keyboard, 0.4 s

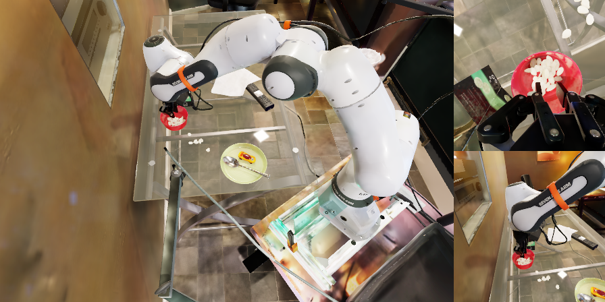R -228 826 703, 0 100 0, -35 0 -94, 29. Camera 898, 0 85 53, 100 0 0

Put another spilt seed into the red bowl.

> f1 x1
